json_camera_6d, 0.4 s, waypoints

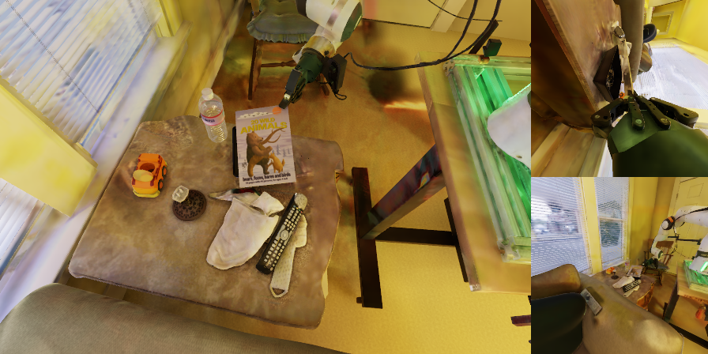R 53 -207 791, -54 83 -14, -14 -26 -96, 5. Camera 721, 0 -45 -89
{"arm": {"position": [0.053, -0.207, 0.791], "rotation": [0.832, 0.494, -0.252, -0.139, -0.255, -0.957], "gripper": 0.005}}

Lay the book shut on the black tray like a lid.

{"arm": {"position": [0.052, -0.209, 0.790], "rotation": [0.829, 0.501, -0.250, -0.132, -0.260, -0.957], "gripper": 0.000}}
